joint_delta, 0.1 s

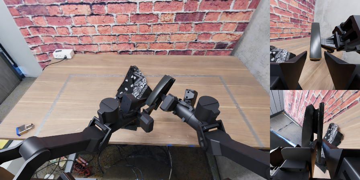R joints 16 70 23 41 -22 43, 335 -85 189, 79 61 -10, 37 -60 -71, 10. L joints -36 79 27 45 15 -5, 299 -22 184, 63 -77 -10, -76 -63 12, 47. Camera -54 18 633, 69 3 -72, 3 -100 -1

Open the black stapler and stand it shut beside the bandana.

R500500500500500500494 L497513503510498498499
